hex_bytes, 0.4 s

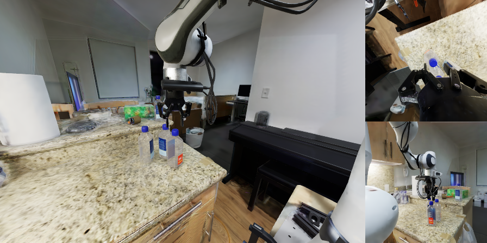R -31 158 471, 0 100 0, -96 0 -27, 60. Camera 363, 0 29 96, 100 -2 0

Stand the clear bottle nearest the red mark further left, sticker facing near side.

7FE807877800800800531
